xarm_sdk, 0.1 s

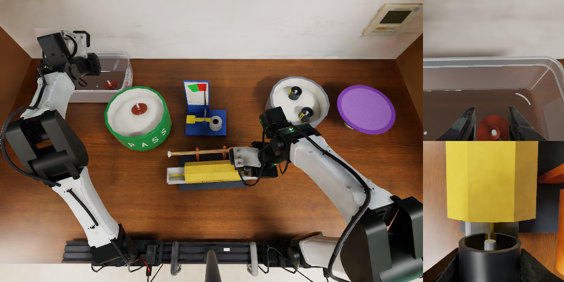R 243 -117 99, -3 34 -94, 100 7 -1, 44. L 614 422 160, 80 2 -60, 0 -100 -2, 27. Camera 43 1 785, 39 1 -92, 1 -100 0
right.set_servo_cartesian([243.2, -116.5, 99.1, -179.7, -19.8, 93.7])
right.set_gripper_position(400)
left.set_servo_cartesian([614.4, 421.6, 159.6, -178.1, -52.8, -1.2])
left.set_gripper_position(245)

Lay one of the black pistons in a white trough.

right.set_servo_cartesian([243.6, -117.3, 97.2, -179.3, -19.7, 93.3])
right.set_gripper_position(300)
left.set_servo_cartesian([614.4, 421.4, 159.8, -178.1, -52.8, -1.2])
left.set_gripper_position(240)
